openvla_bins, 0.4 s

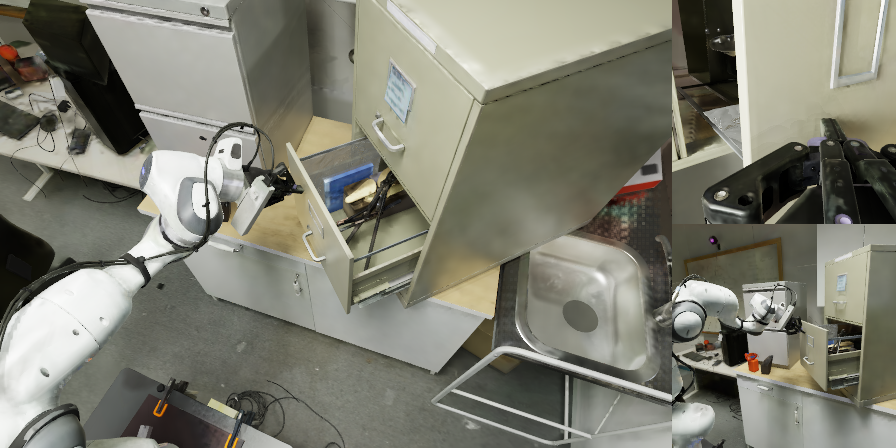R -91 -83 929, 72 3 69, -54 65 53, 0. Camera 1099, -1 -56 -83

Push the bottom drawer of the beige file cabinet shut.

157 117 135 129 129 126 0
